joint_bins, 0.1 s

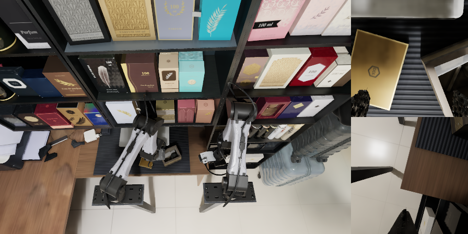R joints -7 150 40 12 -19 -112, 194 -203 223, -10 33 -94, 97 24 -2, 0. L joints -26 175 60 42 -9 -24, 280 120 118, 32 1 -95, 0 -100 -1, 79. Camera -111 -24 1339, 47 1 -88, -2 -100 -2

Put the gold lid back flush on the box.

128 128 128 128 128 128 1 139 140 132 144 135 145 255
